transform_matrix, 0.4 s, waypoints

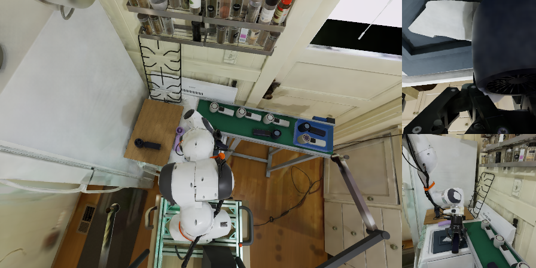R 422 -90 54, -23 -52 -82, 91 -40 0, 39. Camera 132 -7 1152, 31 3 -95, 6 -100 -1
matrix: 0.332 0.915 -0.230 0.422 0.751 -0.404 -0.521 -0.090 -0.570 0.000 -0.822 0.054; gripper: 0.039

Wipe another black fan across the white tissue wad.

matrix: 0.357 0.924 -0.136 0.425 0.872 -0.382 -0.304 -0.082 -0.333 -0.010 -0.943 0.135; gripper: 0.000
